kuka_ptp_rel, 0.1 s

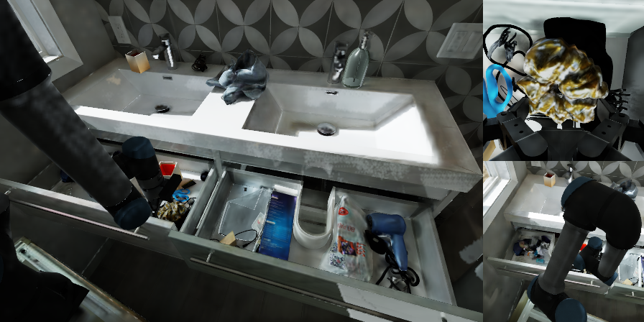R joints -210 -57 142 -171 -92 60, 365 -63 -220, -7 1 -100, -100 -1 7, 85. Camera 18 -502 480, 66 25 -71, 29 -95 -6

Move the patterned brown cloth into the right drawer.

PTP_REL {A1 -0.07, A2 -0.04, A3 -0.01, A4 0.11, A5 0.08, A6 -0.23}
GRIP(45.0)
